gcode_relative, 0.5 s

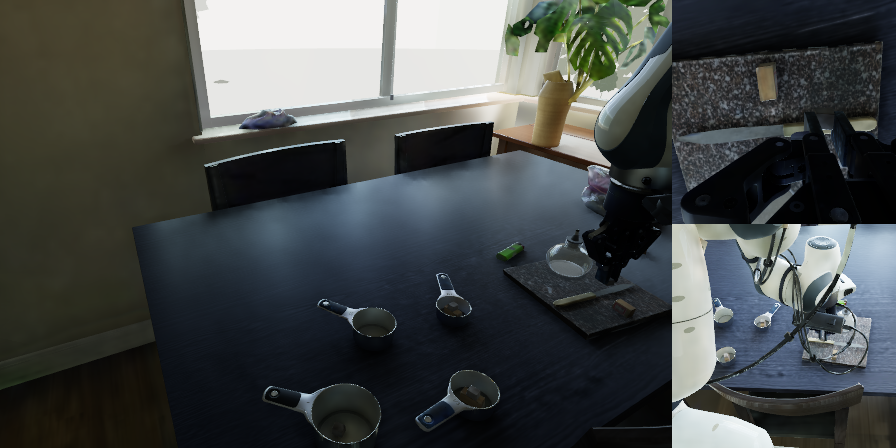R 492 -170 89, 0 1 -100, 24 97 1, 14. Camera 186 513 483, 79 -42 -45, -47 -88 0

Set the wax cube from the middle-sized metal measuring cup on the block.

G91 G1 X-6.7 Y-16.9 Z-3.8 A-0.2 B0.2 C1.7 S0.0
